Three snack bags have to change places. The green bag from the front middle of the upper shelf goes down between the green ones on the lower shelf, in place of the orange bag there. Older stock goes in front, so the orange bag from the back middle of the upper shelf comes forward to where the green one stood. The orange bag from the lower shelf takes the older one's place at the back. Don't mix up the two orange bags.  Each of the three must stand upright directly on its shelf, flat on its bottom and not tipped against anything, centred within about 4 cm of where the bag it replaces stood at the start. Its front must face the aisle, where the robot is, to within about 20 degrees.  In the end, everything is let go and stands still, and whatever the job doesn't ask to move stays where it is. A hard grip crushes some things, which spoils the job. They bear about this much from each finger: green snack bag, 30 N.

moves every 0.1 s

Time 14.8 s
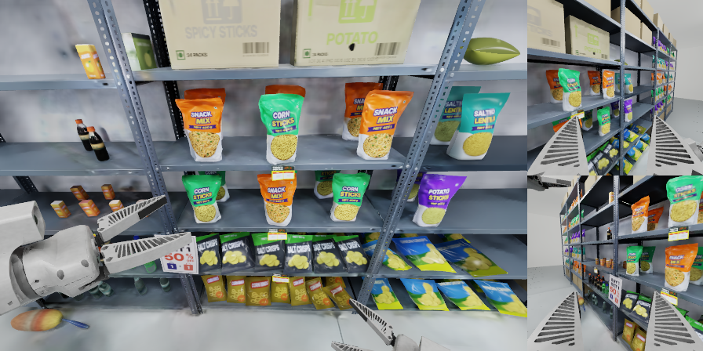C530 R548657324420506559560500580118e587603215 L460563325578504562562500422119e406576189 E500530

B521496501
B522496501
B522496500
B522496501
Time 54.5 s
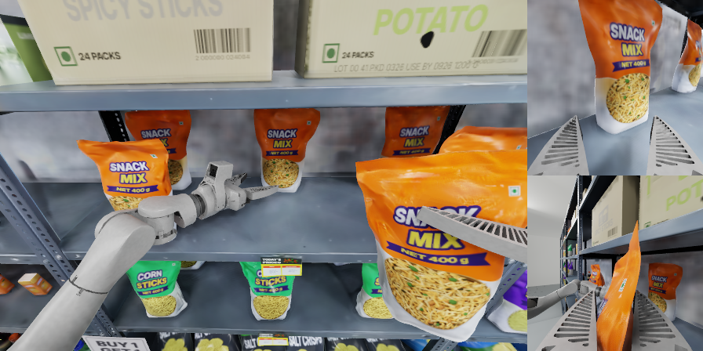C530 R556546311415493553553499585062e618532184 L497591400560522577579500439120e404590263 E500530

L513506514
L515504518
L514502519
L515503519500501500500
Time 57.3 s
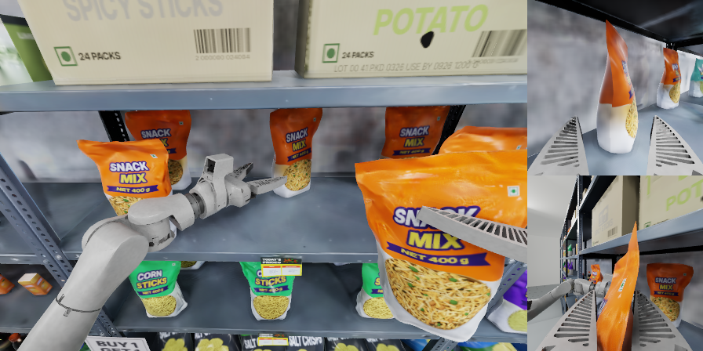C530 R556546311415493553553499585062e618532184 L502574390565508575576501434120e406594257 E500530

L491445501508504492500
L497440499508504492500
L500438499508503492500
L501461499505502495500
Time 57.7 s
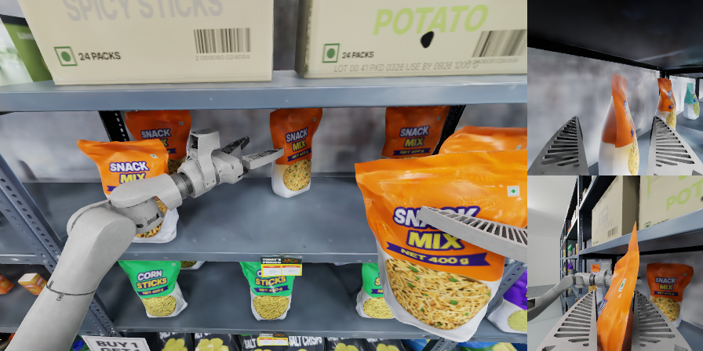C530 R556546311415493553553499585061e618532184 L500553391568494573573500432120e406593259 E500530

L501484499502501498500
L501496498
L500497498
L500498498
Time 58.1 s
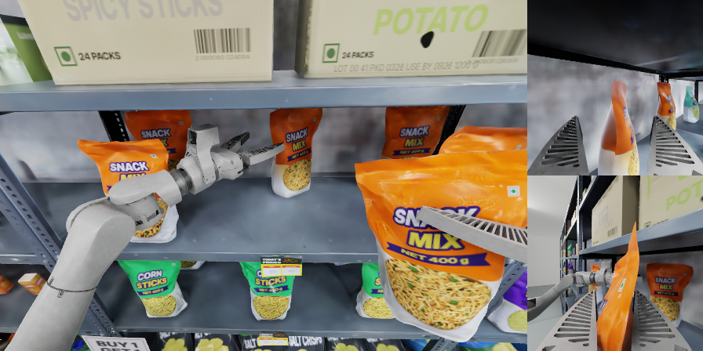C530 R556546311415493553553499585061e618532184 L500551391568493573573500431120e406593260 E500530

L500498498
L501498498
L500499499
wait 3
L510500511
L520500521
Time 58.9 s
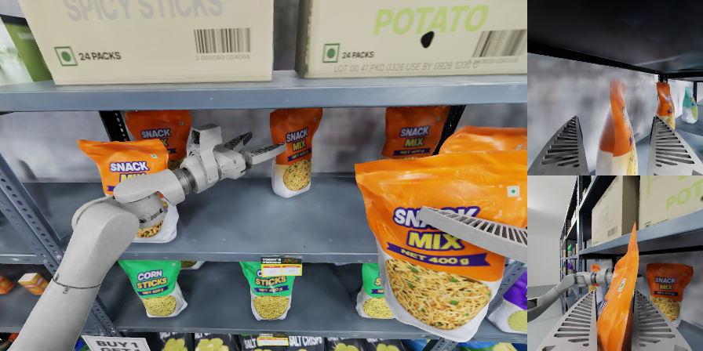C530 R556547311415493553553499585061e618532184 L503552393569493572572500431120e407593263 E500530

L524497528
L523495530
L523495530
L523494529
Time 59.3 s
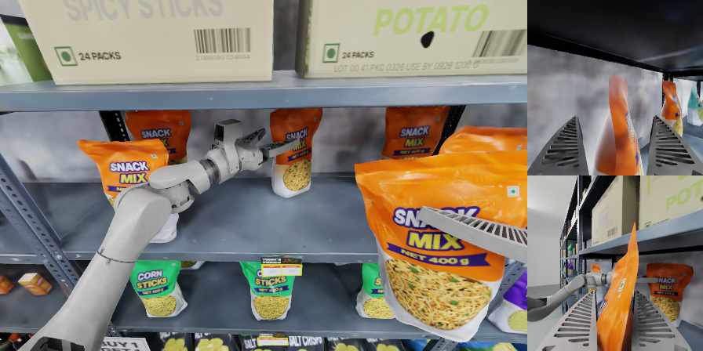C530 R556547311415493553553499585061e618532184 L513552404569493572572500431120e413592275 E500530

L524494529
L524495529
L518495518502499500494
L511495507502499500494
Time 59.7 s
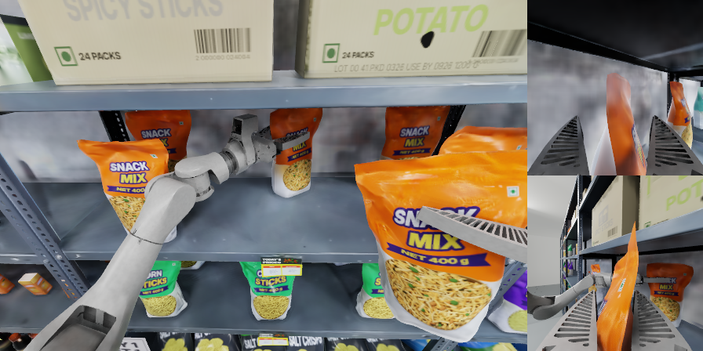C530 R556547311415493553553499585061e618532184 L521551412569492572572500431116e419590284 E500530

L509498502501499500488
L509500502500499500488
L509499501500499500488
L509500501500499501488
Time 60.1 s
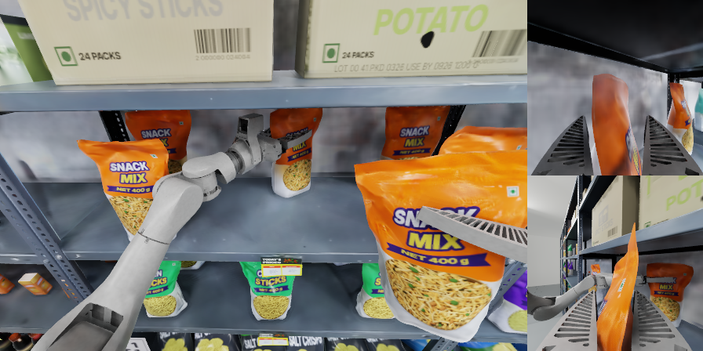C530 R556547311415493553553499585061e618532184 L524551413568491572573500431099e421590285 E500530

L506501501500500501488
L503501501500500501488
L502501500500500501488
L502501499500500501488
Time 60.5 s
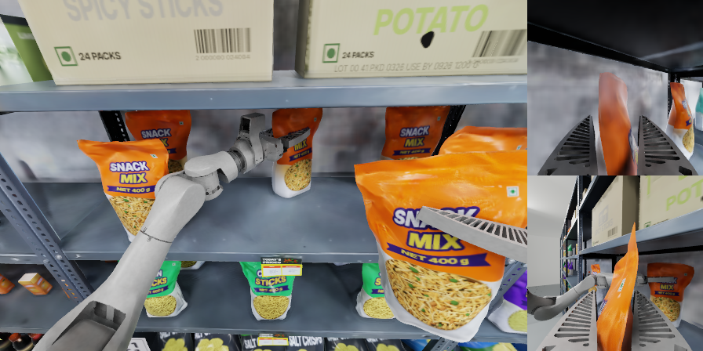C530 R556547311415493553553499585061e618532184 L525551413568492573573500432074e422590286 E500530

L502501499500500501488
L502501499500500501488
L501501500500500500488
L501500500500500500488
